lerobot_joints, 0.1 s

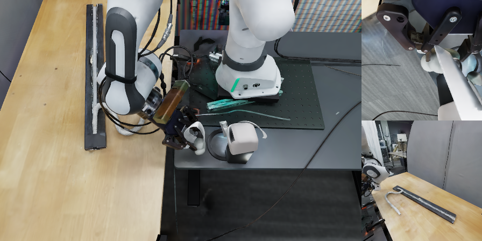R joints 16 21 15 -150 44 121 13, 123 266 82, -78 32 -54, -38 -93 -1, 49. Camera 145 596 867, 4 -45 -89, -100 -8 0
{"j1.pos": 16.3, "j2.pos": 21.4, "j3.pos": 14.9, "j4.pos": -149.7, "j5.pos": 44.2, "j6.pos": 121.3, "j7.pos": 12.6, "grip.pos": 56}

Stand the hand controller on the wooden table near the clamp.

{"j1.pos": 12.4, "j2.pos": 15.8, "j3.pos": 9.5, "j4.pos": -149.1, "j5.pos": 33.4, "j6.pos": 112.7, "j7.pos": 13.9, "grip.pos": 10}
